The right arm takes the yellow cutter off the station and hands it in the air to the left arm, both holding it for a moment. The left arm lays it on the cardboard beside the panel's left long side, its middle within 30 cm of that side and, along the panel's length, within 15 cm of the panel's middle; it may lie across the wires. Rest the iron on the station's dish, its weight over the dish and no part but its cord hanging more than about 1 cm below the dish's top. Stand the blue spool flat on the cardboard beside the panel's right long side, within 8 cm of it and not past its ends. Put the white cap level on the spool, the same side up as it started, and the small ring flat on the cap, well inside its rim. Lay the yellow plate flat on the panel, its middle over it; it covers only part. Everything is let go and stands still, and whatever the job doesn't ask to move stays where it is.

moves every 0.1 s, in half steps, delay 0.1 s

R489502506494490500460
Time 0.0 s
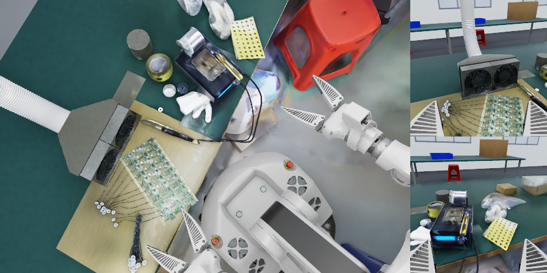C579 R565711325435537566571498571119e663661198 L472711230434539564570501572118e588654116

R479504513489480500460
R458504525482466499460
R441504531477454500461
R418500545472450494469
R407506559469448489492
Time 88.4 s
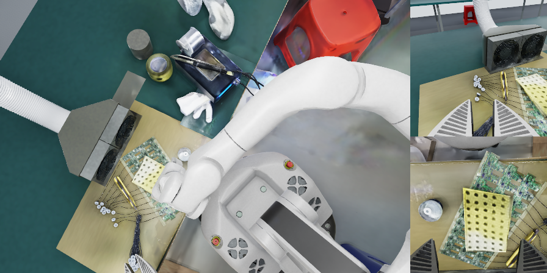C579 R469735263475596515453501412112e554634303 L448727205446553565577500564029e555645099

done
